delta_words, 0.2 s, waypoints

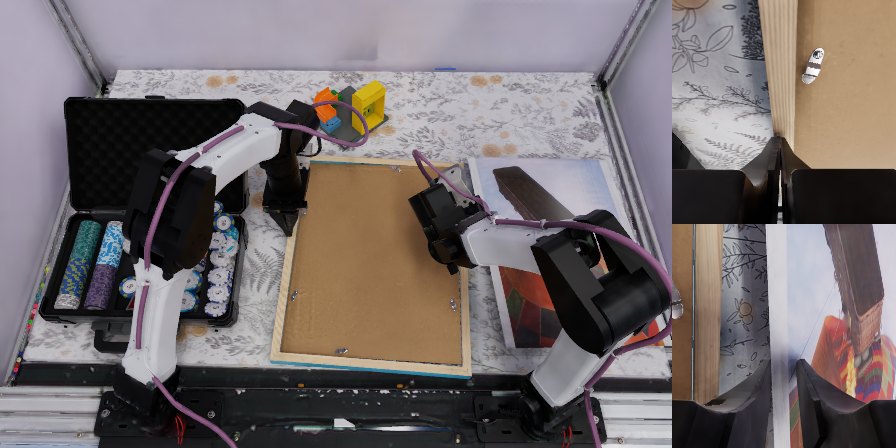R 263 891 501, 49 60 63, 77 -64 1, 20. L -107 896 527, 5 100 -3, 99 -5 -11, 0. Camera 929, -2 86 51, 100 2 0

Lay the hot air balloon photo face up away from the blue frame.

R right 1 up 2 tipright 1 open 10 L left 1 down 7 tipleft 1
